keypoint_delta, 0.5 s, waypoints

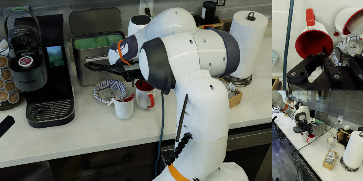R 2 855 1009, -4 98 18, -98 0 -22, 29. Camera 974, 0 66 75, 100 0 0

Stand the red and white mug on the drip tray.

R555481429490478568463477554
